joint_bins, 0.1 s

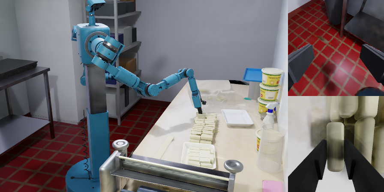R joints 145 -96 70 48 0 -90 -132, 646 -391 41, 26 -15 -96, -50 -86 0, 23. L joints -79 -89 105 -100 18 45 -21, 519 420 -71, 72 1 -69, 0 -100 -1, 72. Torso joints 345. Base. Head -46 49. Camera -399 -2076 876, 33 88 -34, 94 -35 0

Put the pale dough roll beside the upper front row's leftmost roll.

128 128 128 128 128 128 127 134 128 128 128 128 128 128 128 255 128 128 128 128 128 128
